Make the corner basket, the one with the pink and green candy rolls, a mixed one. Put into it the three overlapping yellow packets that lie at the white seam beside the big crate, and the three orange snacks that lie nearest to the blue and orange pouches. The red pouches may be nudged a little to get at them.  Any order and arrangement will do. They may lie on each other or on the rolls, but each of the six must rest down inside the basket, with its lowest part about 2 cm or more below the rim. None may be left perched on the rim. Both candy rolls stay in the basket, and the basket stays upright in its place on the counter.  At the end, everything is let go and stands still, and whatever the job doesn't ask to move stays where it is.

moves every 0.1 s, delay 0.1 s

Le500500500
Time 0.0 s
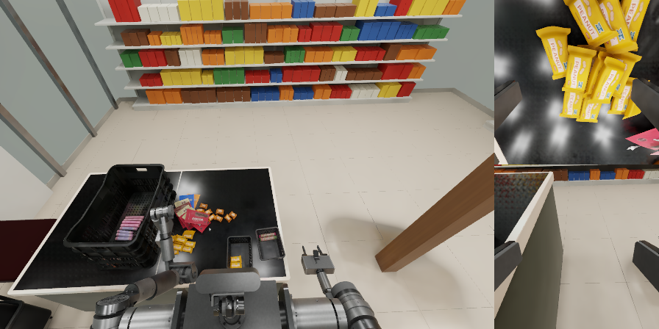C545 R593797383498537593600501502080e606772232 L384797392501600498498502600080e408771337

R498500499 L498498502500502501500e498499501
R497500498 L498499502500505501500e498500501
R498500499 L498500502501507501500e498500501
L497499503501509501500e498500501
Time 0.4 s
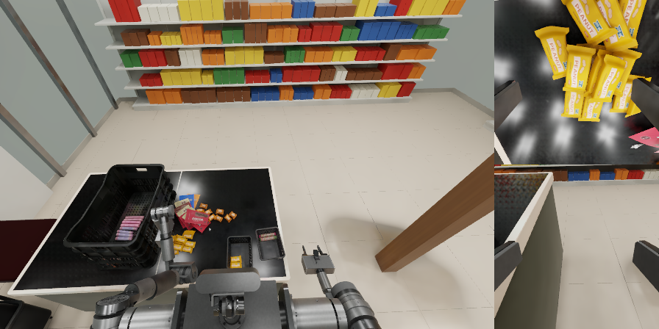C545 R593797383498537593600501502080e606772233 L384798392501600498503502600080e408771337

L497500503500511501500e497500502
L497500504500513501500e496500502
L497500504500515501500e496500501
L497500504500517502500e496500501
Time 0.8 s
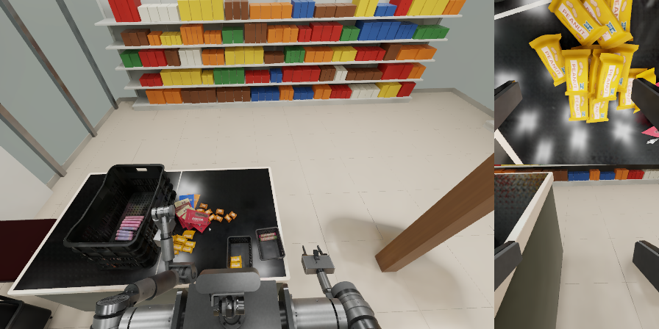C545 R593797383498537593600501502080e606772233 L383798393499600498522502598080e408771337

L496500504500518502500e495500501
L496501504499520502500e495500501
L496501505499521502500e495500501
L497501505499522502500e494500501
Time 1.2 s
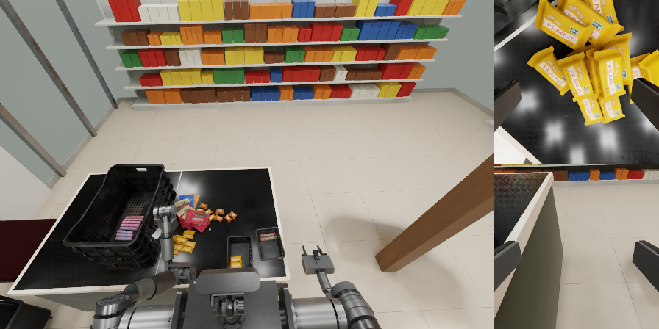C545 R593797383498537593600501502080e606772233 L383798395497600498550504587080e406771338

L496501505499523503500e494501501
L496501505499524503500e494501501
L496501505498525502500e494500501
L496502505497525502500e494500502
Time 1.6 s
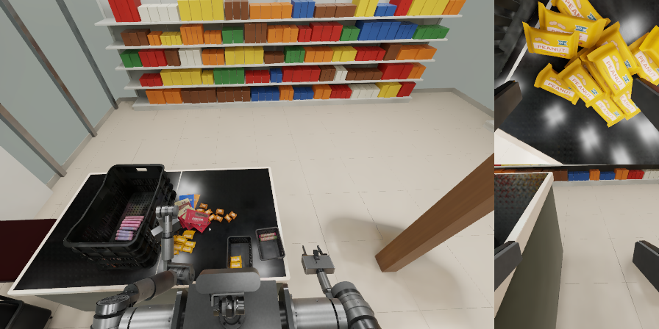C545 R593797383498537593600501502080e606772233 L382799396493600498578507562080e404771338

L495502505497526503500e494500501
L495502505498527503500e494501500
L496502505497527503500e494501501
L496502505496527503500e494500501
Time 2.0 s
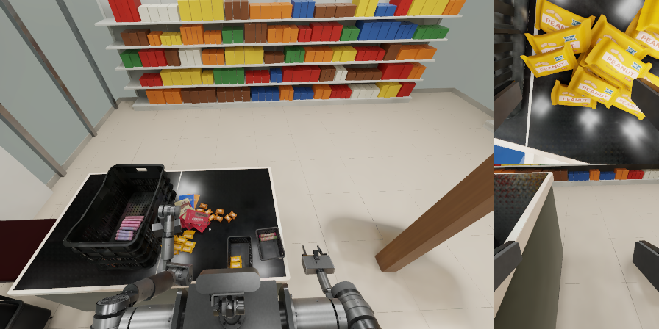C545 R593797383498537593600501502080e606772233 L381801398488599498596512524080e402772338

L496502505496527502500e494500501
L496502505496527502500e494500501
L495502505496526503500e493500501
L495503505496526503500e493501501
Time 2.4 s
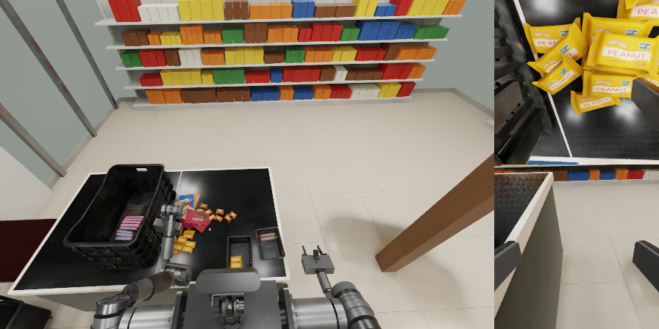C545 R593797383498537593600501502080e606772233 L380802400484599497597515481080e400772338

L496503504495526503500e494500501
L496502504495525503500e494500501
L496502504495525502500e494500501
L496503504495524502500e494500501
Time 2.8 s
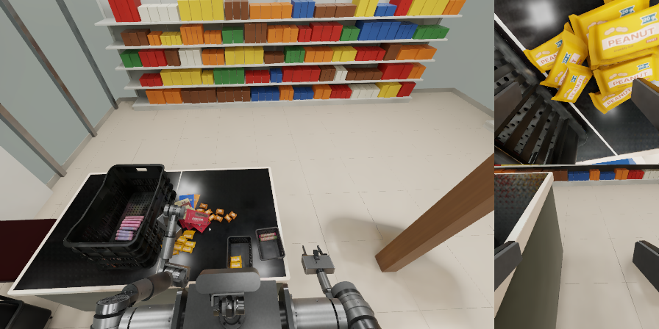C545 R593797383498537593600501502080e606772233 L379804402480598497581515443080e398772338

L496502504495523502500e495500501
L496502503495522502500e495500501
L496502503495520502500e495500501
L496502503495519502500e495500501
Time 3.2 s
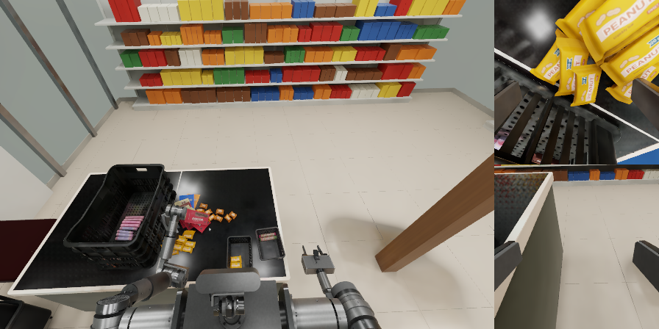C545 R593797383498537593600501502080e606772233 L378805403477597497555511417080e396772338

L497502503496518502500e495500501
L496502503496516502500e496500500
L496501502496515502500e496500501
L497500502496513502500e496500501
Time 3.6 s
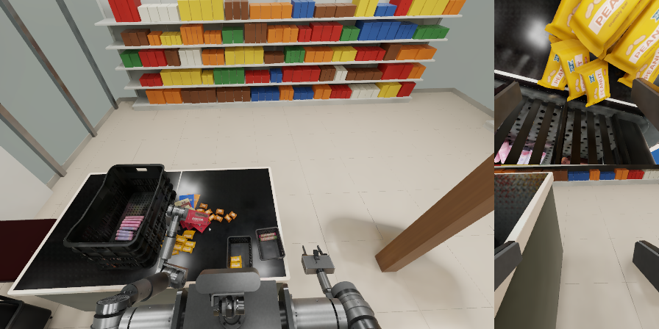C545 R593797383498537593600501502080e606772233 L377807404474596497530505405080e394772338

L497501502497511502500e497499501
L497501502498509501500e497500500
L497500501498507501500e498500501
L498499501498505501500e498499501
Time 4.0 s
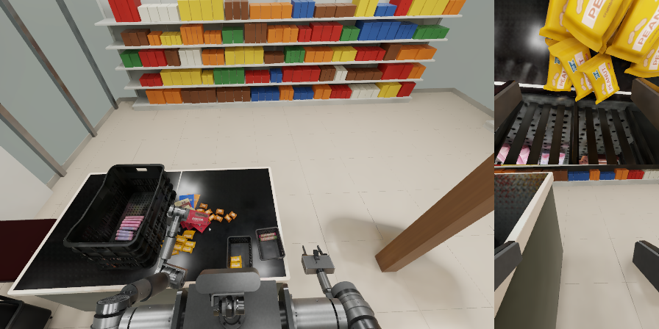C545 R593797383498537593600501502080e606772233 L377807404472596497514501401080e393773338

L498499501499503500500e498499501
L498499502e499500500
L498499501
L499498501
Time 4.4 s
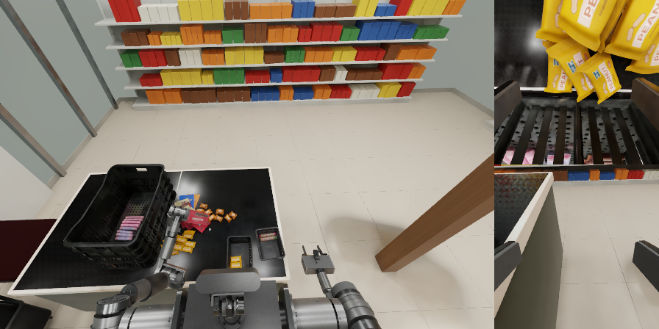C545 R593797383498537593600501502080e606772233 L377808404471596497510499400080e393772338

L499499501
hold
L495501505500500500460
L491504509500500500460
L489506510500500501460
L490506510500500501460
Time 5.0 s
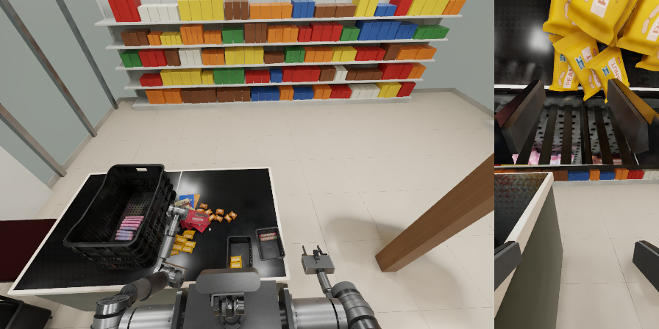C545 R593797383498537593600501502080e606772233 L374809407471596497510500400037e392772339

L491508508500500500471
L491511507500500500491e487499501
L493512503e488501499
L492512500
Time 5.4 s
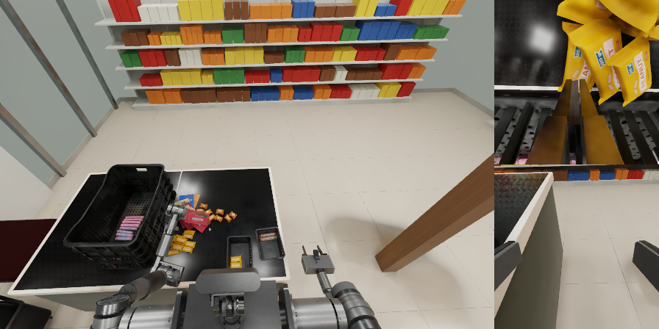C545 R593797383498537593600501502080e606772233 L371813410471596497510500400000e388771339

L495511499
L497509499
L499505500
L499501500
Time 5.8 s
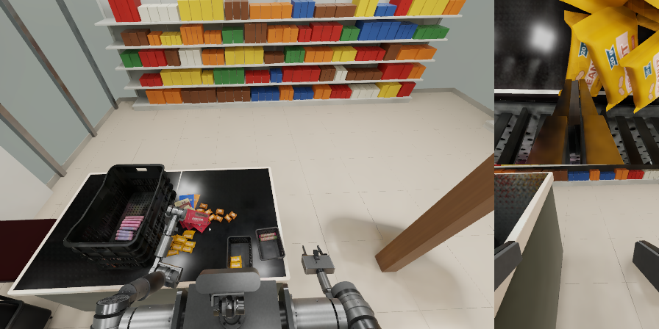C545 R593797383498537593600501502080e606772233 L369817410471596497509500400000e387772339

hold
hold
L500503499
L500506498
L500505498
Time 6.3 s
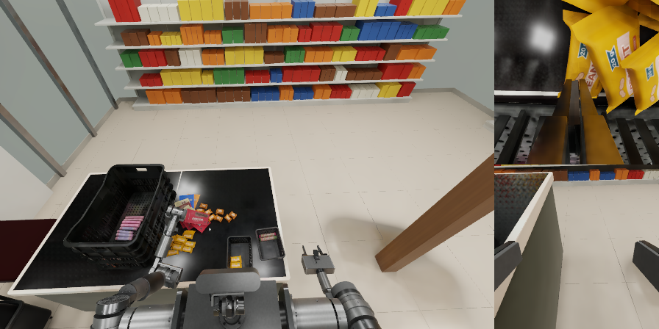C545 R593797383498537593600501502080e606772233 L369818410471596497509500400000e386772338

L500503500
L501502503
L501501505
L501500511
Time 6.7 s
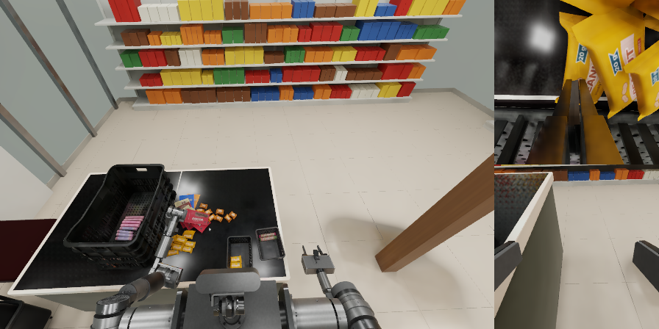C545 R593797383498537593600501502080e606772233 L369819411471596497509500400000e386772338

L501500515
L500500500
L500500500
L500498507
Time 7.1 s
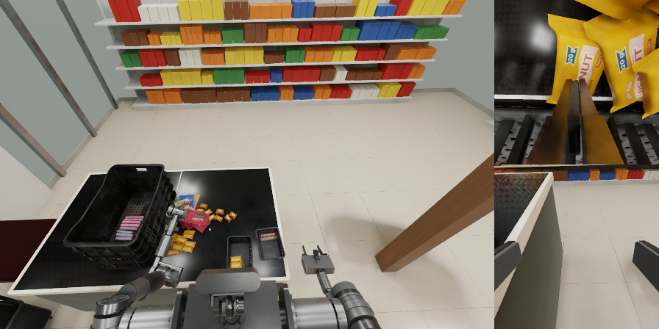C545 R593797383498537593600501502080e606772233 L369818412470595498509500400000e387771339

L499503502
L498502501
L498499501
hold
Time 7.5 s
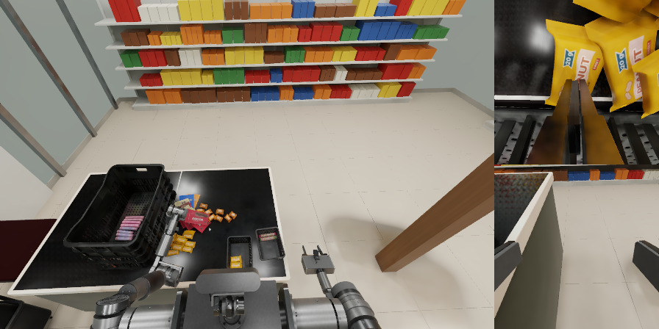C545 R593797383498537593600501502080e606772233 L369819412471596497509500400000e387771339

hold
L501499502
L501499505
L500499504
hold
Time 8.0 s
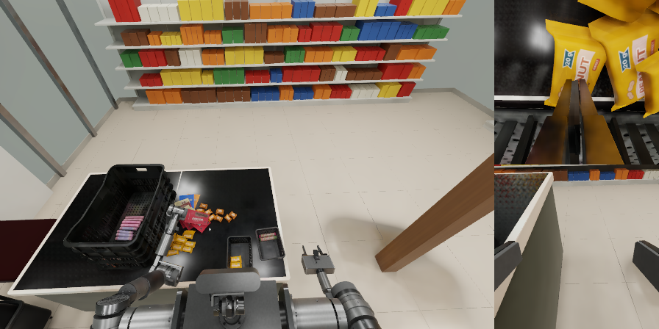C545 R593797383498537593600501502080e606772233 L369819413470595497509500400000e387770340

hold
hold
L501500504
L501500508
L501500512
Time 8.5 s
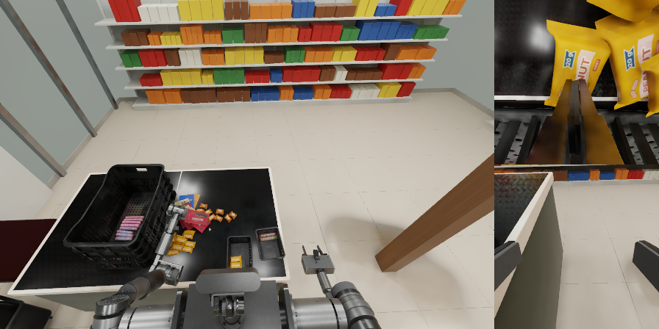C545 R593797383498537593600501502080e606772233 L369819414470595497509499400000e387769341

L501500515
L502492510500500500514
L501483504500500500512
L503476498503494500512
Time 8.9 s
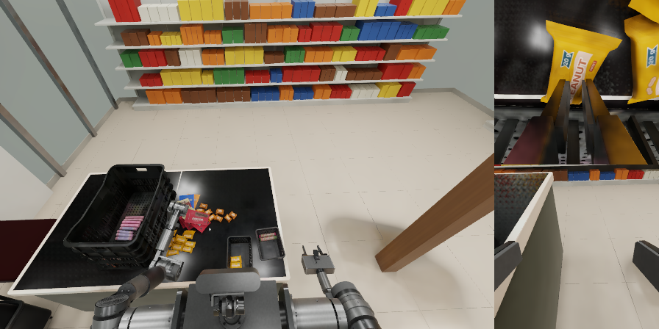C545 R593797383498537593600501502080e606772233 L369817418470595496510499400011e387767344

L506471494507488499508
L508481478509484498514
L507491463509482498512e506526470
L507499460508484498512e504527467
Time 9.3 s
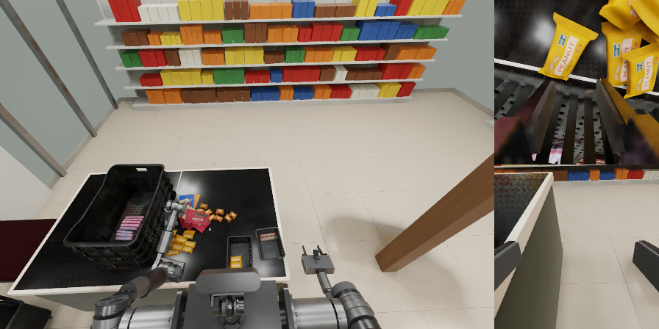C545 R593797383498537593600501502080e606772233 L371807412472596501529509405030e391769341

L504501464508486499509
L503506469506489498507
L503511473504492498505
L499514484502496500500
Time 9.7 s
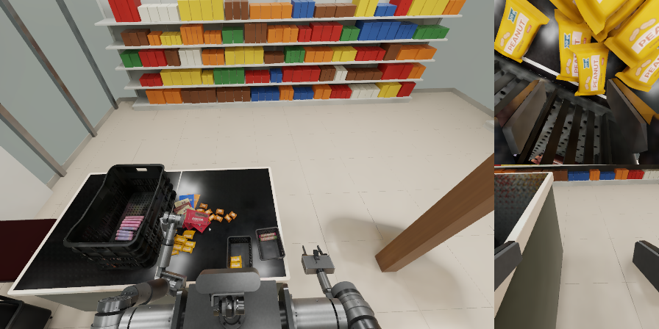C545 R593797383498537593600501502080e606772233 L373808398473596505548518414045e393778329

L497517494e489507489
L498510498e489503495
L497503499
hold
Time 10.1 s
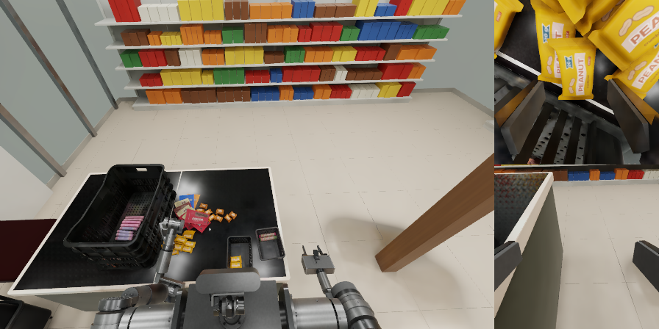C545 R593797383498537593600501502080e606772233 L373812395473596505550519415045e392781324

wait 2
L497507501500501499500
L495515502501503498500
L494516501
L495514499
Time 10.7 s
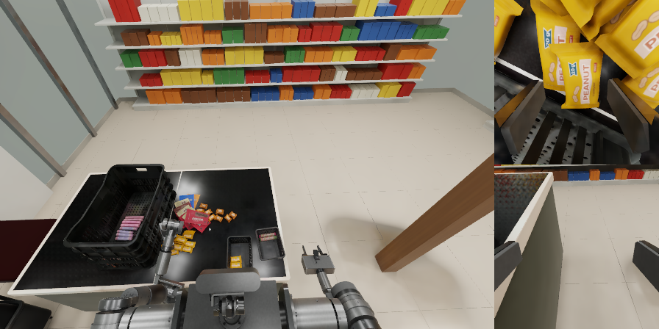C545 R593797383498537593600501502080e606772233 L372816396474596508548520415045e390782322

L496511500e490501497
L497509500e490501498
L497504500499500500495
L499502499499500500495
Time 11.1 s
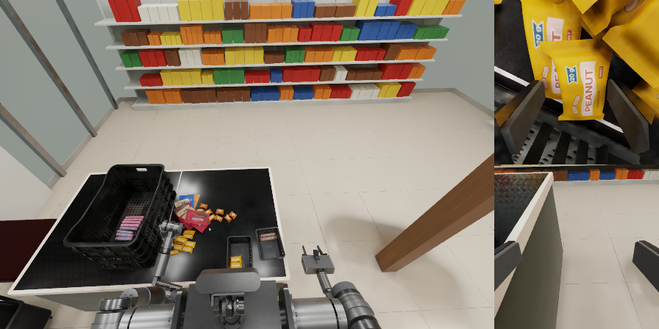C545 R593797383498537593600501502080e606772233 L370820396475596507548519414044e388783320

L499501500500501500494
L500501500500500500494
L500501500
L500501500
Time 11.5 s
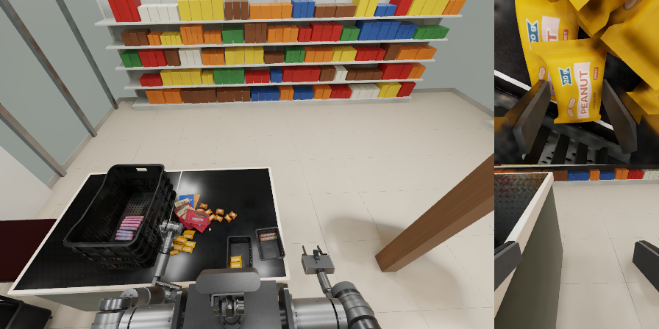C545 R593797383498537593600501502080e606772233 L370821396475597507548518414037e387783320

L500501500500500500495
L500501500500500500495
L500501500500500500494
L500501500500500500495
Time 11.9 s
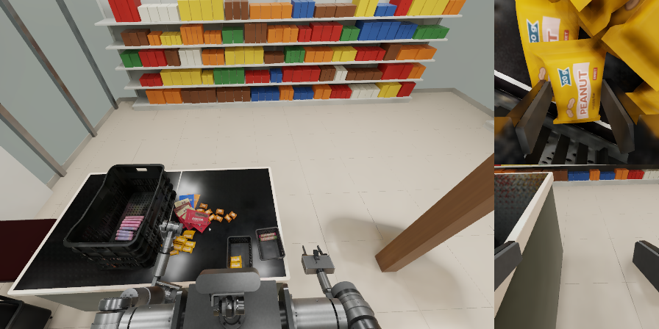C545 R593797383498537593600501502080e606772233 L370821396475596507548519414035e387783320

L500500500500500500495
L500500500500500500507
hold
hold
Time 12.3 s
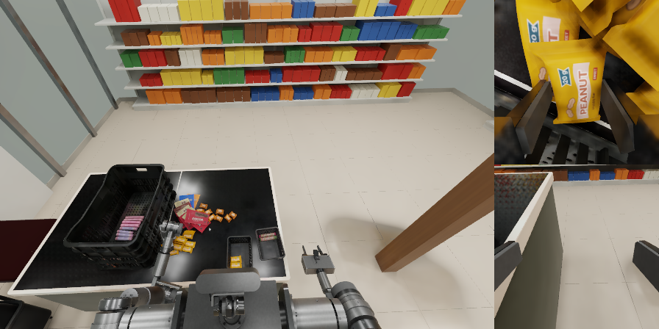C545 R593797383498537593600501502080e606772233 L370821396475596507548519414035e387783320

hold
L499497500
L499493500
L500483500
L501475501
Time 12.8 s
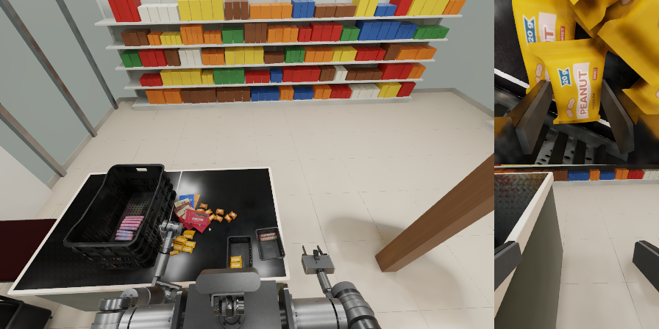C545 R593797383498537593600501502080e606772233 L370819395474597506548518414035e387783321

L508467502
L513462500
L531463500501502498500
L546465498501503496500
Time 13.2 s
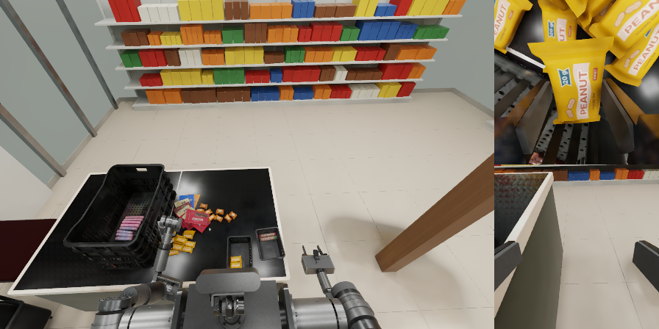C545 R593797383498537593600501502080e606772233 L374806395475597505548517414035e390780327

L558475496501505493500
L564485496501506490500
L566491494500506489500e529496501
L567493494500507489500e525496500
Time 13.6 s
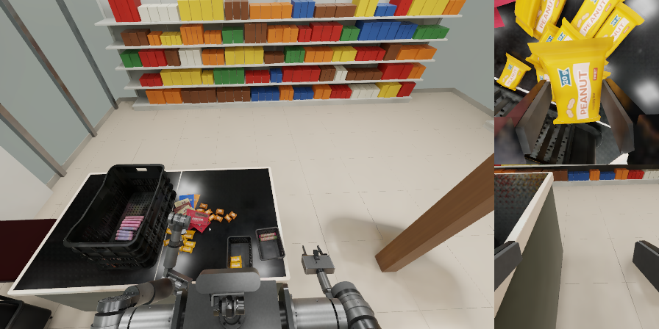C545 R593797383498537593600501502080e606772233 L398796393486599508544513411035e404776331

L565494493500507490500
L566495493500506490500
L567496492500507490500
L566497491500507490500e516498496
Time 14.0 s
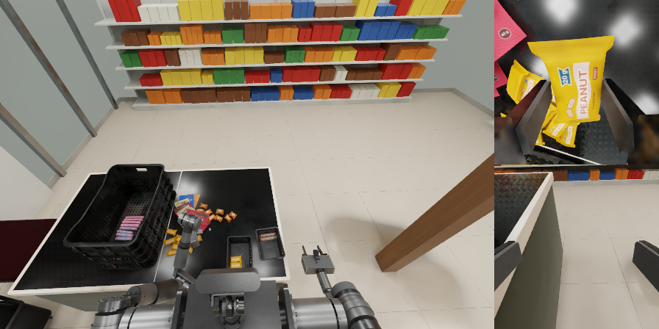C545 R593797383498537593600501502080e606772233 L425794392502600510537508408035e416775331

L566499491500506489500e509499498
L563500492500507490500
L565499491499507490500
L564499491499507491500e499497506
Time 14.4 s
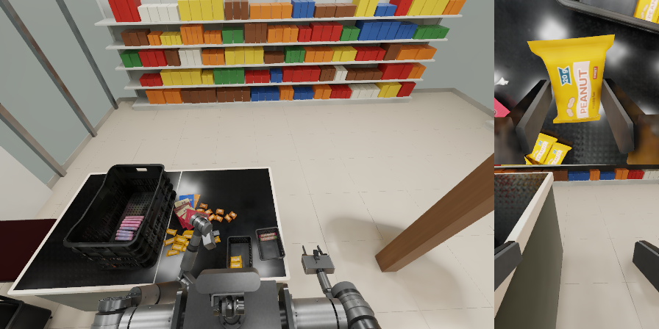C545 R593797383498537593600501502080e606772233 L454793390519598509529503404035e422774329

L563499492500507491500e497497507
L561500492501507491500
L562500492500506491500
L563499491499506490500e499492512
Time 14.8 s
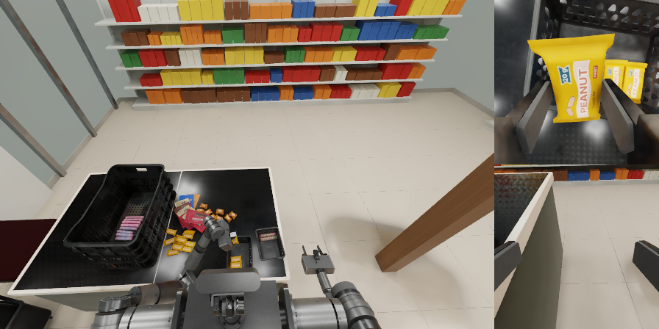C545 R593797383498537593600501502080e606772233 L482793387534594507520500402035e423772332

L561499493500506491500e497491515
L560500493501506491500
L558502493501506491500
L556506493500506492500e500486518
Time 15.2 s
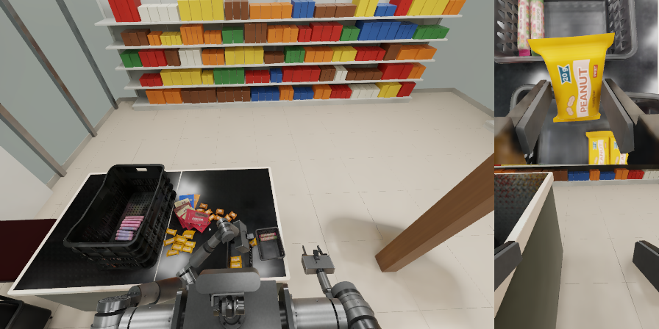C545 R593797383498537593600501502080e606772233 L510793385548587504511498401035e423768336

L547514496500504495500e499486518
L538521497501503497500
L528525497
L520529498e503493506
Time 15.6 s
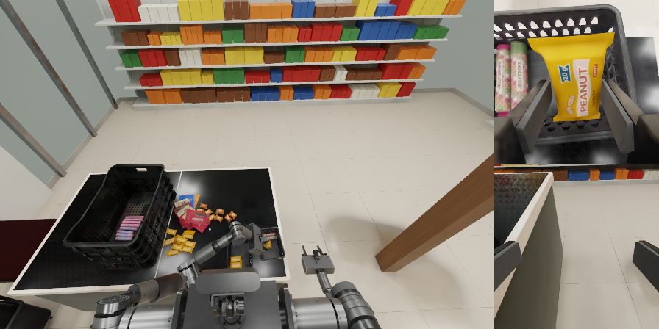C545 R593797383498537593600501502080e606772233 L530799383556583501506498400035e425764341

L513527499
L507524501
L506519499
L504515499
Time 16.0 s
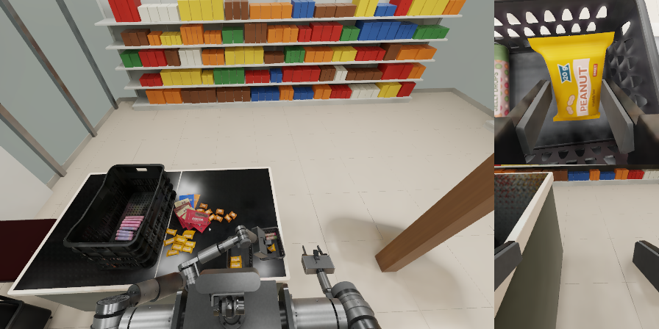C545 R593797383498537593600501502080e606772233 L535810384556583501505498400035e425763342

L502508500500500501514
L500502500500500501511
hold
hold
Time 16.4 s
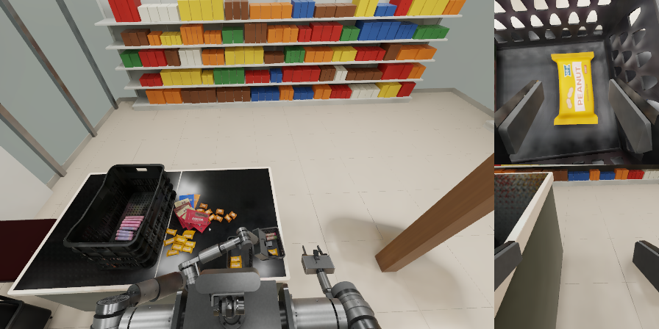C545 R593797383498537593600501502080e606772233 L536813383555584501505498400047e426762342

hold
hold
L495486500
L491472500
L483462502
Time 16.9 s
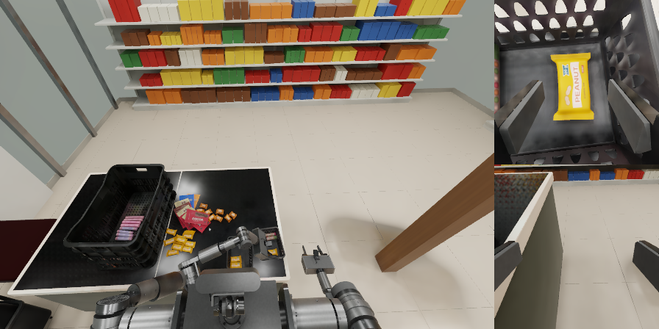C545 R593797383498537593600501502080e606772233 L535809382555584501505497400046e425762343

L476456502
L471456503e484499508
L468458502e482499508
L469463501
